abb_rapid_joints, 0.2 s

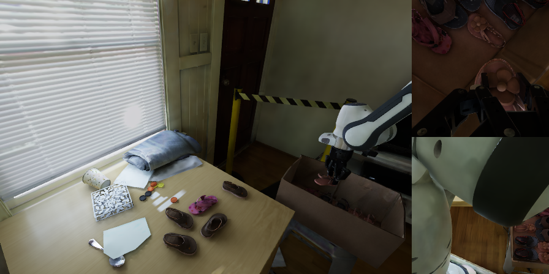R joints -35 22 17 -136 -16 151 -64, 449 -133 151, -12 1 -99, -87 49 11, 38. Camera 176 702 754, 73 -45 -52, -51 -86 3
MoveAbsJ [-35.0,22.5,16.9,-136.1,-15.6,150.7,-64.5], vmax, fine, tool0;
g_MoveTo 38.0;

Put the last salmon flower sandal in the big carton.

MoveAbsJ [-34.9,30.8,14.1,-128.5,-22.2,153.1,-70.9], vmax, fine, tool0;
g_MoveTo 0.0;
